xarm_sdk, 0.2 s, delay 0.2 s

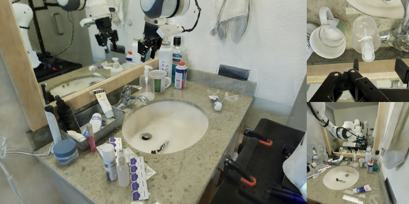R 692 -109 217, 24 -1 -97, 3 100 0, 62. Camera 112 575 504, 54 -68 -50, -78 -62 0
arm.set_servo_cartesian([692.2, -108.9, 217.0, -179.9, 13.9, 178.4])
arm.set_gripper_position(603)

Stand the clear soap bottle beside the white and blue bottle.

arm.set_servo_cartesian([690.9, -116.7, 214.3, -180.1, 13.5, 178.5])
arm.set_gripper_position(605)
